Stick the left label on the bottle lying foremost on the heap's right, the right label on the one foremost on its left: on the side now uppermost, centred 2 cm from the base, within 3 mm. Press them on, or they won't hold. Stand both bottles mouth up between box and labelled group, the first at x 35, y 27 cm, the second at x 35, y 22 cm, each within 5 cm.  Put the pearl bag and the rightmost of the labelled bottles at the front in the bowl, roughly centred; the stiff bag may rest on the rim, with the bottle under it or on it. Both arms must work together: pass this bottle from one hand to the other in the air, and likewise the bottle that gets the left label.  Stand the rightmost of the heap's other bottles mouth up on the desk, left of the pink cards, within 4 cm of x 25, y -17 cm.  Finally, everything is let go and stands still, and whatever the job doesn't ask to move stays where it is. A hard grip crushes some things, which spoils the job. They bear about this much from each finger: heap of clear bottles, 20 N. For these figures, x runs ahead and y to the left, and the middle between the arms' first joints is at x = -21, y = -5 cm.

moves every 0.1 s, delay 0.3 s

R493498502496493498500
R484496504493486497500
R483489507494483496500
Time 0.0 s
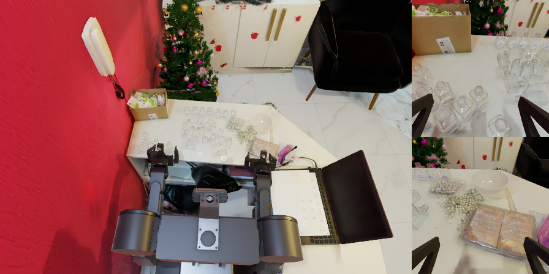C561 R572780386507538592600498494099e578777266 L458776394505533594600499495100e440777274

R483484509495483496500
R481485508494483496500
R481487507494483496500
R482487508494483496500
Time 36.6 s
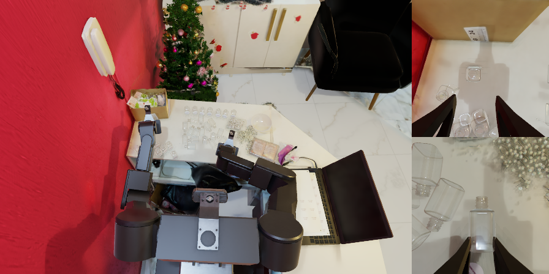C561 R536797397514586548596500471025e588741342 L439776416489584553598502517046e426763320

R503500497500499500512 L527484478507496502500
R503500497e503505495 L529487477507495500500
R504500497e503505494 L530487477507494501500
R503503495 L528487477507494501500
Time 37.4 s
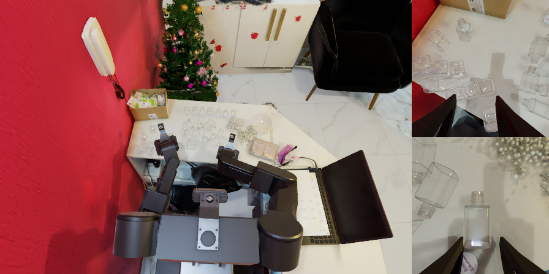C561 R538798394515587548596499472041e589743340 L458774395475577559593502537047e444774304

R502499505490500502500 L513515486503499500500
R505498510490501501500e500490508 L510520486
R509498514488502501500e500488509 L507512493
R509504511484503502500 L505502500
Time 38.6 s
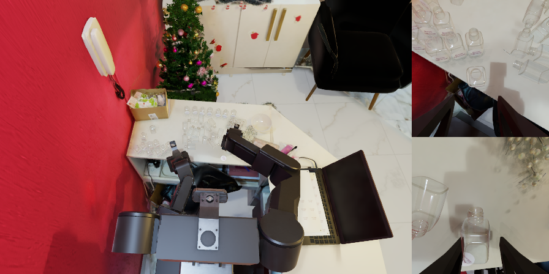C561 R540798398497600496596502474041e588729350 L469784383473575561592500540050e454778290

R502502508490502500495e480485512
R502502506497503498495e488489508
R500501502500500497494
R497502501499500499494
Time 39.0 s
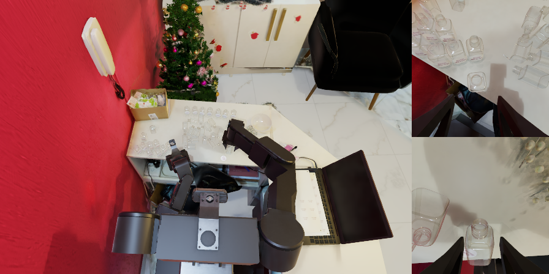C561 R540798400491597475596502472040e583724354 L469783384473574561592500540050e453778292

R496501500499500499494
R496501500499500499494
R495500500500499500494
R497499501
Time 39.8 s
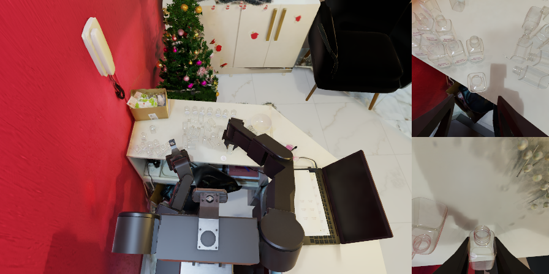C561 R540798401493597475596500473027e581722356 L469783384473574561592500540050e453778292

R500471500509497501507
R499458500512493502500
R506464501517493502500
R506473498520492503500e537491490
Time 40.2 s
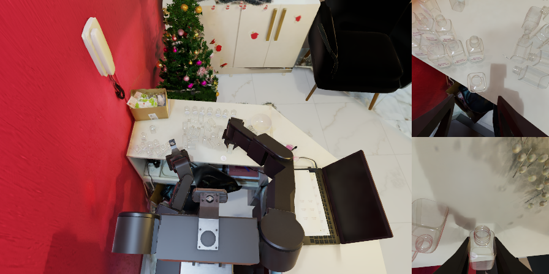C561 R538795400494598479596501473026e584721356 L469783384473574561592500540050e453778292

R504486491519492504500e535502485
R506495487517491502500
R505502486517492502500 Le495499503
R506505483517492503500 Le495499503
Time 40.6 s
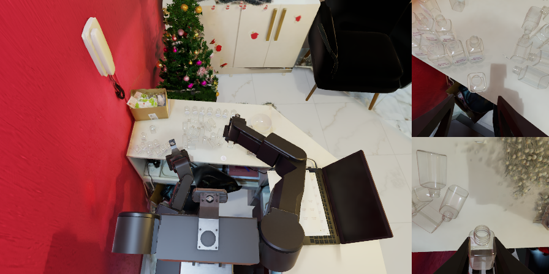C561 R540783403493600505598508482026e594718352 L469783384473574561592500540050e453778292

R507501485517492503500
R508498487517493503500
R507498488518493503500
R506499487518493503500
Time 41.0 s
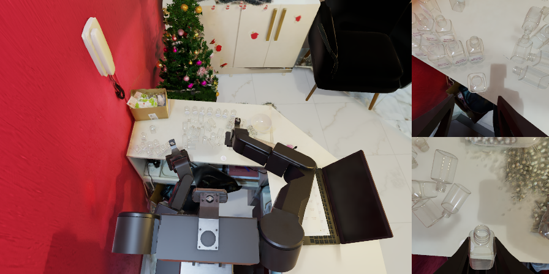C561 R541785400491595529599511495026e603724345 L469783384473574561592500540050e452778293

R508501486517493502500
R509500487517493502500
R509499488518494503500e522517468
R510499487517494502500e521516467
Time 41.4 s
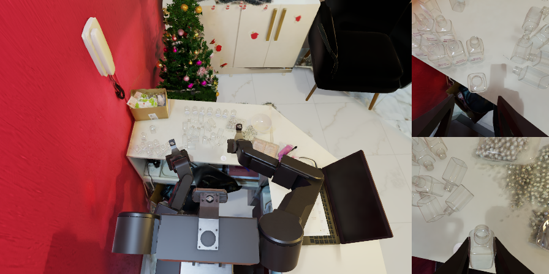C561 R542785398485584552599513508026e611730336 L469783384473574561592500540050e452778293

R509501485516494502500
R510499488518494502500
R511498489518494502500
R512501488517495501500
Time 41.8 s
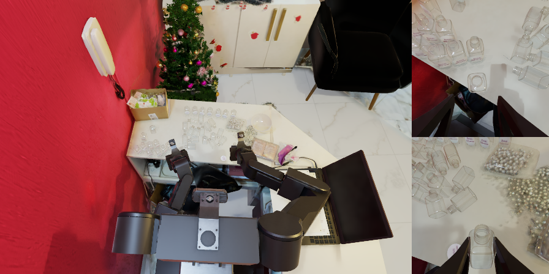C561 R543785395477567570597512521026e616735326 L469783384473574561592500540050e452778293

R510500491509497500500
R510502492508497500500
R510498494515496501500
R514504492510498499500
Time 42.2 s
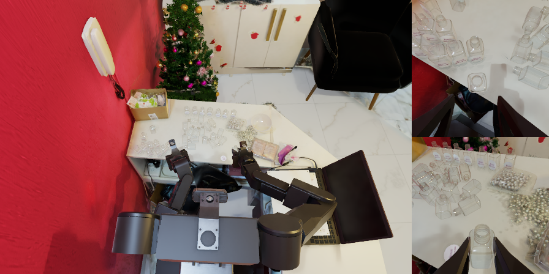C561 R544785392470550581595508530026e620738318 L469783384473574561592500540050e452778293

R517511491508498498500
R515503495515496499500
R516506495510498498500
R515512495501501497500
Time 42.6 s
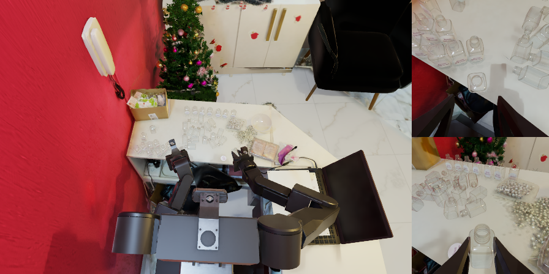C561 R543782390462532587592505538026e622739314 L469783384473574561592500540050e452778293

R511505498
R508501498
R508501498
R508501498
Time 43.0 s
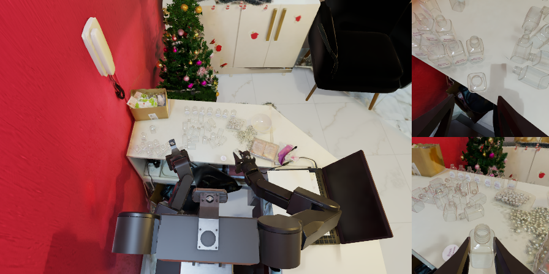C561 R545783390461525588592502540026e623740312 L469783384473574561592500540050e452778293

R507501498
R504501498
hold
hold
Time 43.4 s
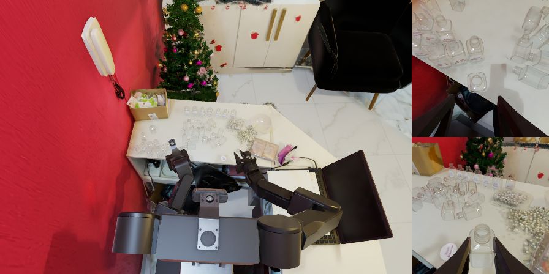C561 R547783389461526589592500540026e623739311 L469783384473574561592500540050e452778293

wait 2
R500507500 L498506505
R500516500 L495512510
R500520500 L492516512
R500520501 L488515513
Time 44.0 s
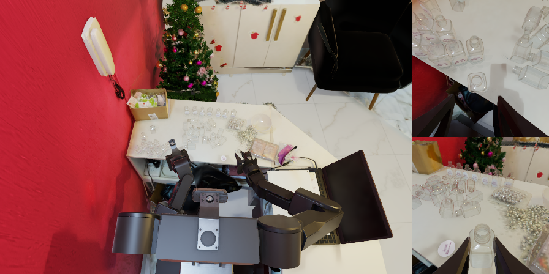C561 R547783389461525589592500540026e624739311 L469784384474574562592499540050e452778293

R494513501 L487513511
R491511500 L487510509
R492509500 L490506506
R492508499 L491503505e490498507
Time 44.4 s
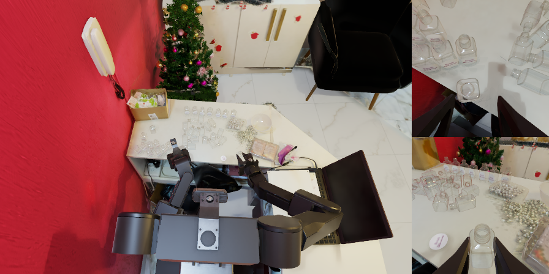C561 R549789389462526589592499539026e624740310 L469790389475574562592500538050e451778295

R492505499499499501520 L492501504501498500495e490498506
R491504499500499501520 L493499503501499502495
R492504500500499501514 L499500501500500500494
R494503500 L500499501500500500494
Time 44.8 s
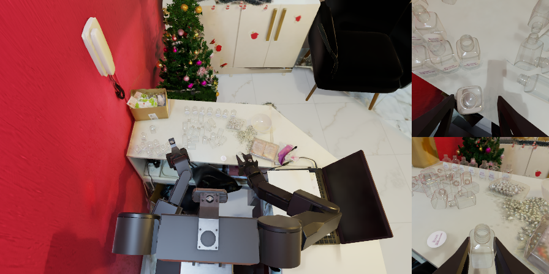C561 R549790389462526589592499539032e623741310 L466792390473574561591500541048e450777296

R498501500 L500499501500500500494
L500499501501500500494
L499499501501500500494
L500500500500500500494
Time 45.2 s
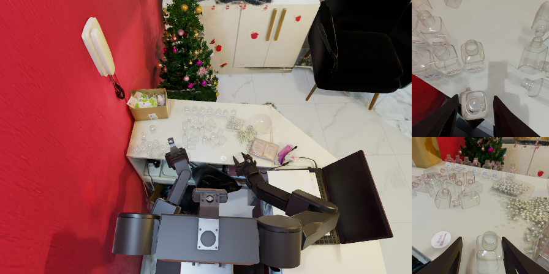C561 R547791389461525589592499540045e622742311 L466792390473574561591500541038e449777297

L500500500500500500494
L500499500500500500494
hold
hold
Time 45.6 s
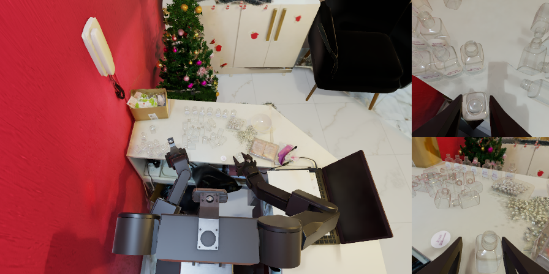C561 R548791389461525589592499540045e622742311 L466792391473574562591500541029e449777297

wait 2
R500477500 L500476500500500500495
R500455500 L500453500500500500507
R494443500502493501500 L507445505509506498500
R495446505503487499500e521470503 L513449508514511497500
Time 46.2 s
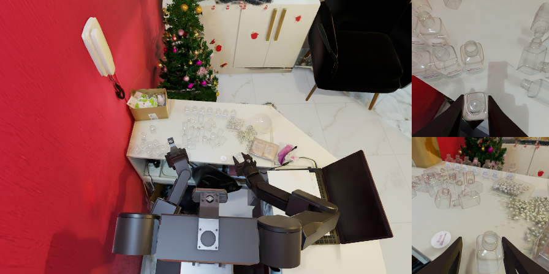C561 R548792389462529588592499539045e623740311 L466791389472577558591502541027e448777298

R500466507502484496500e517472503 L517473500513513498500e493502489
R501478507502484496500 L520486499514514497500e493503481
R504485510502484495500 L521497494512514496500
R506490512501485494500 L519501492511514498500
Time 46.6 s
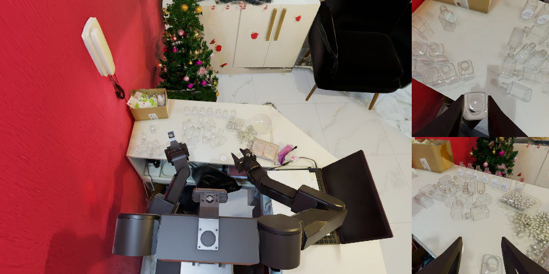C561 R542777388448530580584500555045e627734313 L471773393482567572595494529027e446776300

R510495512500486493500 L517498494512514498500
R509495511500485493500 L519498494512515497500
R509494513500485493500 L518499493511514498500
R509494514500485493500 L517500494511514498500
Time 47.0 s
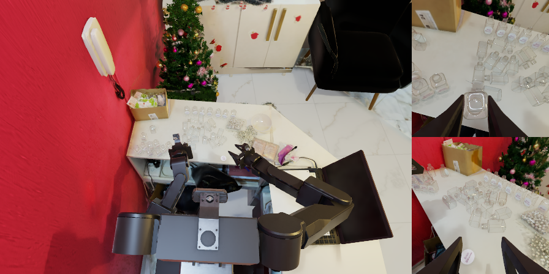C561 R538772389429532563565496576045e629726317 L480770394503553585599485507027e442776295

R506494514501485494500 L519499494512515497500
R502494514501485495500 L518501494511514498500
R496493512500484495500 L518505494510514498500
R495493512501484495500 L519507496509514498500
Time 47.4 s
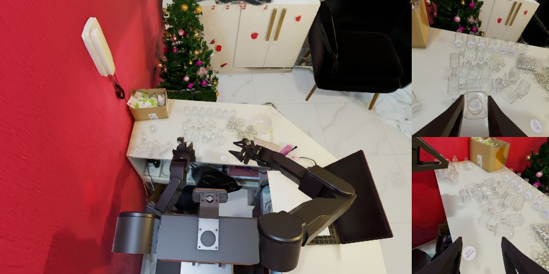C561 R538770391418538542543493590045e628718324 L489767394524534591596480481027e435775292

R498492514501484495500e483490523 L517510497509513499500
R498494514500484495500 L517508498510514499500
R497492515500485496505 L518507499510514499500
R496488517501485496505 L516503503511513499500
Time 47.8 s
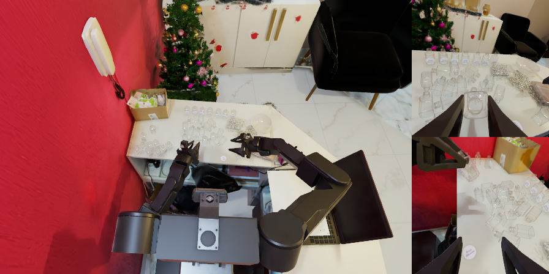C561 R535769391412545517516493599045e623713333 L498764392545515588589481458027e429773292

R497490515501485495500 L517501504511514499500
R496494513500484495500 L518503503511514499500
R495493512500484495500 L516504503510513499500
R494491514500487496500 L515505503509512499500
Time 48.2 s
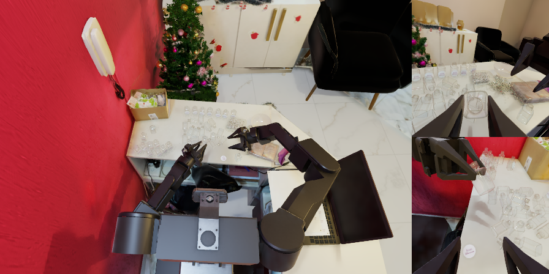C561 R533766394413549494490494599049e613709344 L507763391563498577577487437027e425771297

R496492510501492498500 L509505503506508500500
R499495508501493498500 L506506504505506501500
R502497505500492497500 L507504501505506500500
R497495506500493497500 L507504502504506500500
